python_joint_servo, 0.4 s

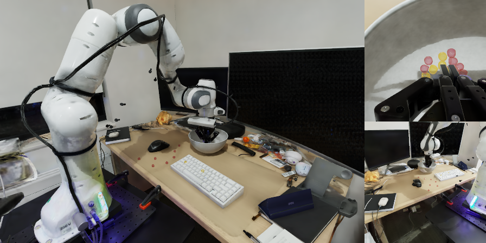R joints -12 30 -1 -117 0 148 -19, 583 -133 41, 0 1 -100, -9 100 1, 8. Camera -217 -560 503, 76 56 -34, 58 -81 -4
arm.servo_j([-0.211, 0.531, -0.013, -2.041, 0.004, 2.586, -0.336])
arm.gripper.move(0.008)

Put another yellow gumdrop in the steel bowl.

arm.servo_j([-0.206, 0.523, -0.022, -2.044, 0.003, 2.579, -0.337])
arm.gripper.move(0.000)
